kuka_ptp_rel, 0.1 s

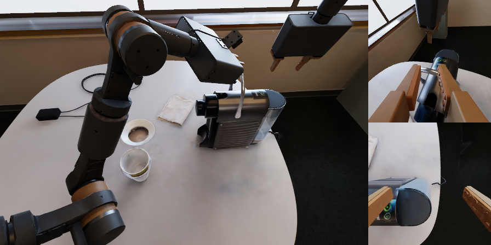R joints 42 73 144 47 -60 69 19, 706 -308 292, 22 2 -97, 7 -100 0, 72. L joints -155 -130 130 -93 -5 85 12, 618 -122 364, 47 -76 -46, -88 -43 -21, 16. Base. Head 0 50. Camera 231 0 593, 64 0 -77, 1 -100 0

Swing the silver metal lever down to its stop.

L: PTP_REL {A1 0.09, A2 -0.03, A3 -0.03, A4 0.95, A5 0.11, A6 -0.92, A7 0.09}
L: GRIP(16.1)
